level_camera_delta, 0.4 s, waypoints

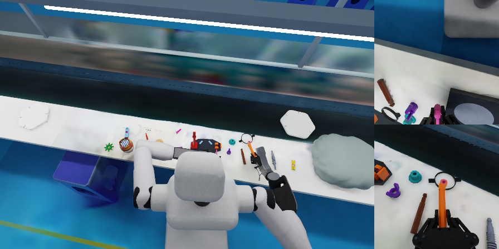R 402 1235 436, -13 62 78, 96 -12 25, 16. L 164 1265 420, 35 89 29, -93 36 4, 14. Camera 1297, -2 88 47, 100 2 0

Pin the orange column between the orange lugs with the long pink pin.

R468487523505458474484 L500500500500500500486
